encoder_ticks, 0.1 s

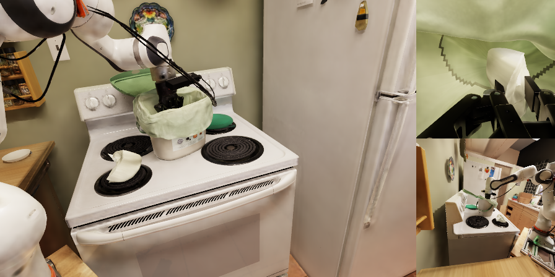R joints 14 15 6 -102 -5 119 -68, 602 196 123, 1 -6 -100, -100 1 -1, 28. Camera 17 -455 438, 70 58 -42, 60 -79 -9
2207,2221,2112,890,1996,3398,1270,28

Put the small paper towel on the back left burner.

2204,2156,2115,944,2022,3292,1272,0
